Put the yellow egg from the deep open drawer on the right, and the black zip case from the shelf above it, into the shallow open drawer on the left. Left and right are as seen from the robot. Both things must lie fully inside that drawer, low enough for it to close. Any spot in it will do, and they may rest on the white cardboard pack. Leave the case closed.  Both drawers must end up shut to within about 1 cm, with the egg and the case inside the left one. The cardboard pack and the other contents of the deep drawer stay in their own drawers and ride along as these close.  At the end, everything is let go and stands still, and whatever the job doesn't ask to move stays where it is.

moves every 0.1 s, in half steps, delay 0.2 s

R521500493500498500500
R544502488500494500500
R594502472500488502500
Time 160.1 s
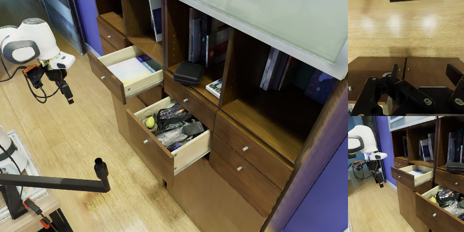C544 R390689470509600498442507581088e283601410

R639502458500484502500
R678504449499480504500
R699508446497478506500
R712512456495476507500
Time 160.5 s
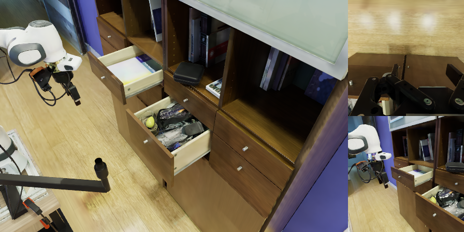C544 R400689467509600501437505578088e290598413

R718516466493476507500
R720518487493474505500
R719522509497474506500
R716522527499474506500
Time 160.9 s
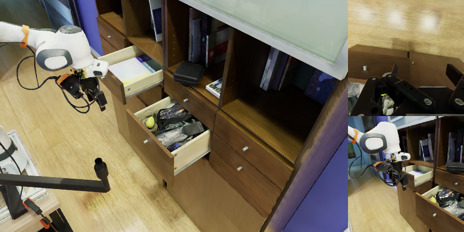C544 R427690459507600502429504570088e312592423

R713522534499474506500
R691520535497478506490
R667518532497480508490
R626512525499484508477
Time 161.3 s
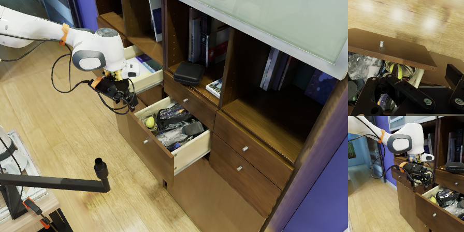C544 R455693461506600502421503561087e337594437

R595506517501488506486
R559498508501494504487
R534492504
R518490504
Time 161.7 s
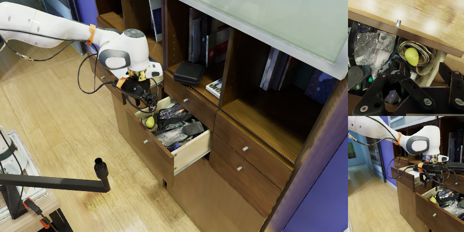C544 R472697464504600501417503556065e354602446

R507490505
R505490505
R506494503
R504498501
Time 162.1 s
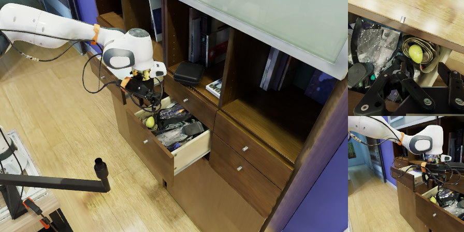C544 R475696464503600501416502555063e357604448

hold
R502504502
hold
hold
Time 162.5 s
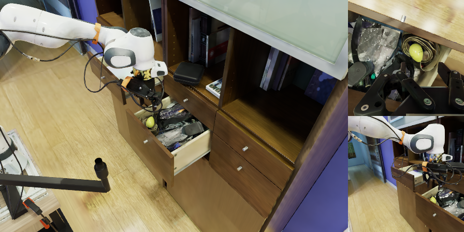C544 R476695464502600502416501555063e357604448

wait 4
R498524500
R498548500
R498590498
R500622498
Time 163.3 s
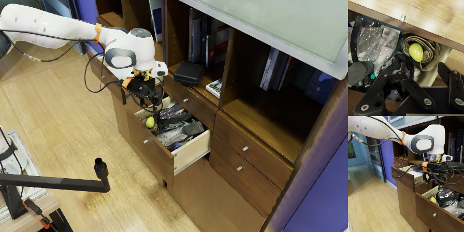C544 R476696465502600502416501555063e358605448

R503622496
R502606498
R502576498
R500554500
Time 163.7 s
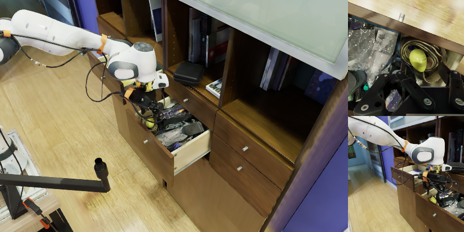C544 R476712465501600502416500555063e362608450

R500530500
R498514500
R498506500
hold
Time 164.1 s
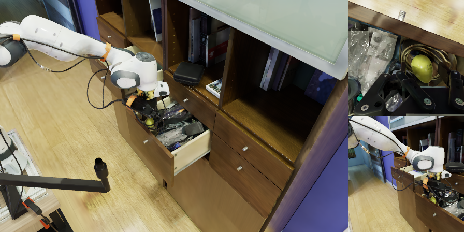C544 R476720464500600501417500555063e365610451

R498502500501498496460
R498504500501498496460
R496504499501498496460
R494502499502498498460
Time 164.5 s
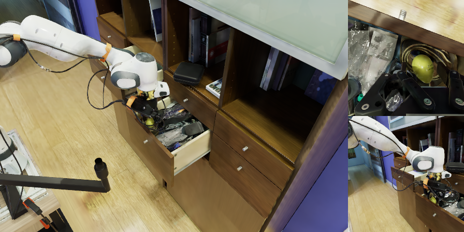C544 R477720464501600501416500555056e365611451

R494498499502500498460
R494496499500500500462
R494496499500500500462
R496496499500500500462
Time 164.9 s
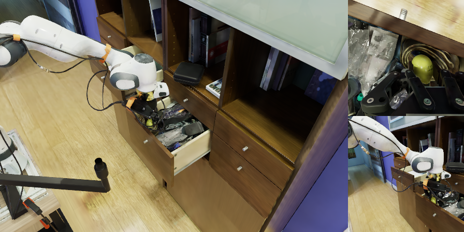C544 R477721464502600502416501554038e365610451

hold
hold
hold
R500476500
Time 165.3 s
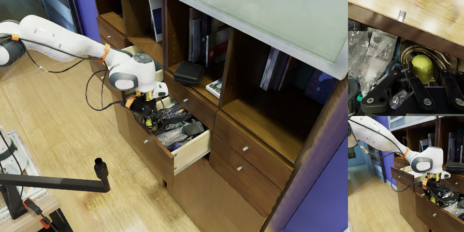C544 R476721464502600502416501554038e364610450

R500454500
R498412500
R494380499
R492342503
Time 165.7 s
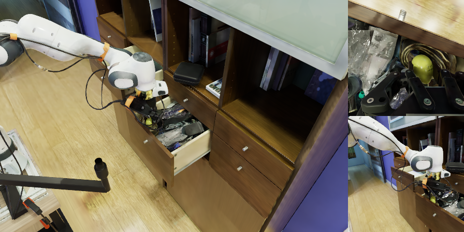C544 R476718465503600503416501554038e363608450

R492318503494500503490
R478324529494504503490
R464342556494506501490
R443390597492510501490
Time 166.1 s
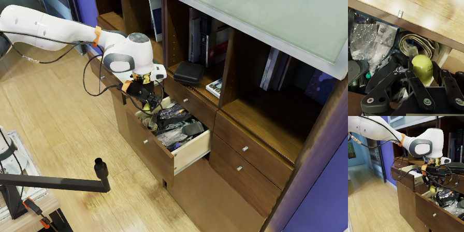C544 R475696467503600506415500553038e356603447

R425430627492512501490
R414468646492512501490
R407492651492512499490
R404508647494514499490
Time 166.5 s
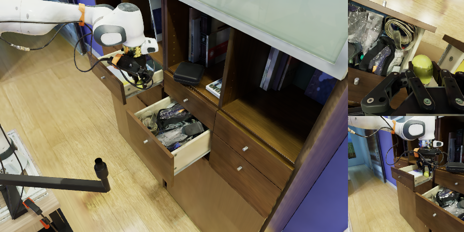C544 R466677483504600507416500554038e348599446

R407512641494514497490
R424532617495514495490
R441548595495514493490
R469578552495512495490
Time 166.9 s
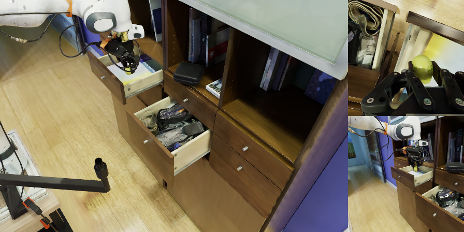C544 R451677510504600508418499557038e343597449

R490598517495510495490
R505594495495508495490
R514586488492506497490
R515566490494506497490
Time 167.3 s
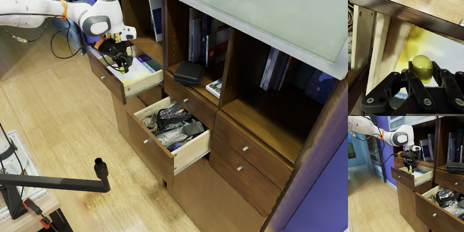C544 R443687520505600508420499559038e341597451

R517550492494506497490
R517530494494506497490
R517518494494506497490
R517508494494506497490
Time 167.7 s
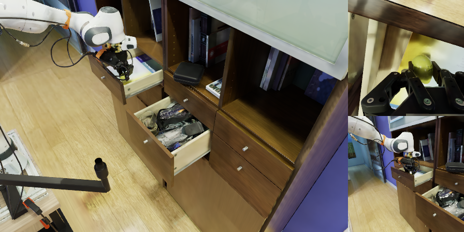C544 R442697520505600507420500560038e342598452

R517506494496504497490
R517506494496504497519
R517508494496504497519
R517508494494504497519
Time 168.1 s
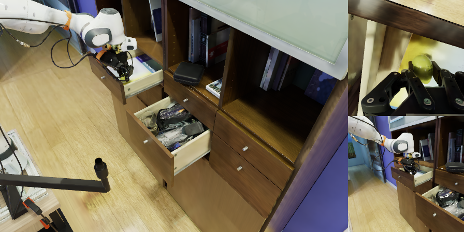C544 R443698520505600507420500560038e343598453

R515506496496504497512
R510504499
R508500501
R506498501
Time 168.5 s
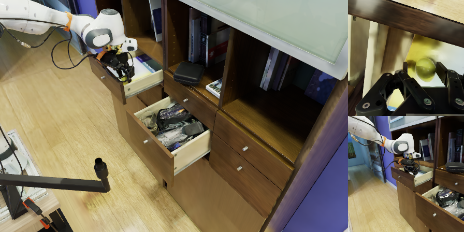C544 R444699519506600506421501561057e343599453

R506496501
hold
hold
hold
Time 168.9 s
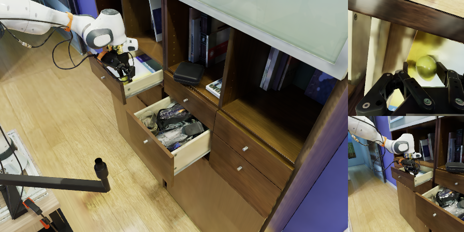C544 R445699519507600506421502562057e344599453

hold
R496500499
R496500499
R496500499
R496500499
R496500499
R496500499
hold
R498476500
R500454498
R505408493502502500500
R508370485504504501500
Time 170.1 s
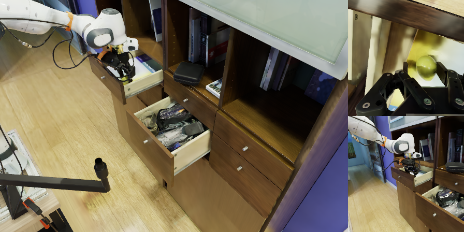C544 R445698519506600505421502562057e344599453

R522360469514514502500
R534366456524522503500
R557398439539536509505
R574428429551546513505
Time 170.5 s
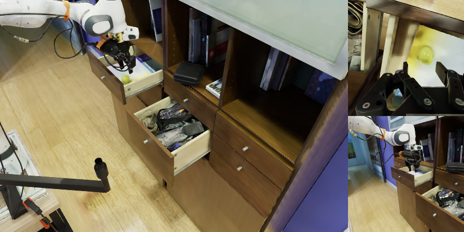C544 R448682517507600507423501564057e342598451

R587454423559552514513
R593468422563554514509
R596476428565552513515
R599482435567552511507
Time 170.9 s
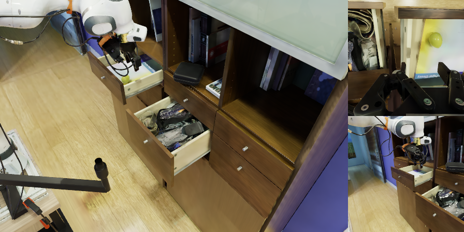C544 R458670504505596528442480579067e343597445

R599490439567550509511
R599494439567550509505
R595498438568548507509
R589500435570548507500
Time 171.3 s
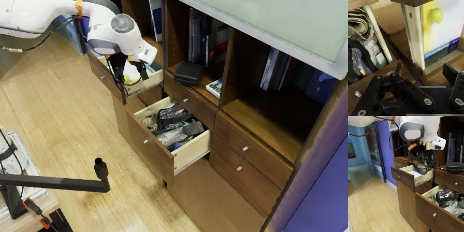C544 R471667492509583556467450580081e347598441

R584504432572548508500
R576506429571546509500
R570506429571546509500
R568506426569546509500
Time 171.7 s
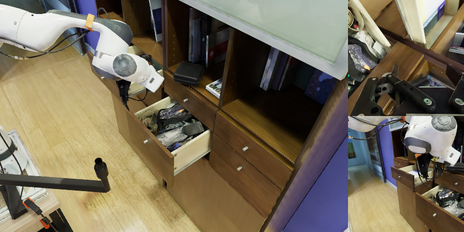C544 R484667483522560577489423563088e353600438

R559504433561540508500
R553504438554536507500
R538500455542528506500
R529498465530522502500
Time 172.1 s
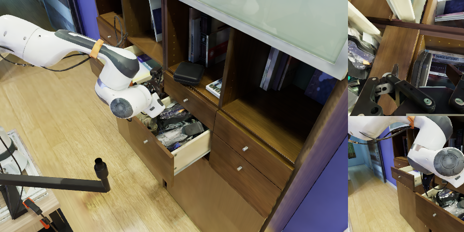C544 R494668473536534587505406535088e359604435

R517498480520514501500
R508496487512510500500
R506496489508508499500
R504496488508508499500
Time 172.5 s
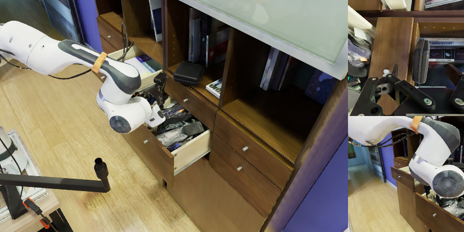C544 R498668469542524587510403522088e362606434

R504496488508508499500
R504496488508508499500
R502500488506506499500
R499502492502506498500
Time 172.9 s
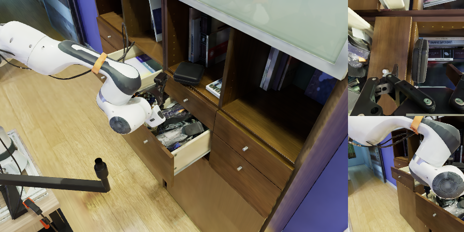C544 R498668469543523587510403520088e362606434

R499500496
hold
hold
hold
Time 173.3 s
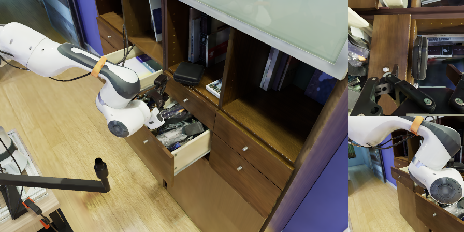C544 R498668467545520587510402518088e362606433

hold
hold
hold
hold
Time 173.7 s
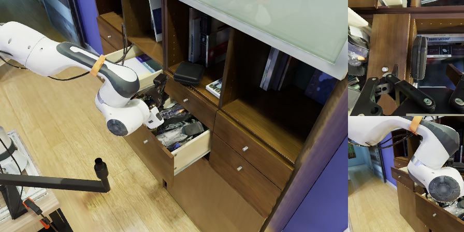C544 R498668467546521587510402518088e361605433

R500504500
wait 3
R508506517506498497500
R516510534513498492500
R525516552517498490500
R532522563519498490500
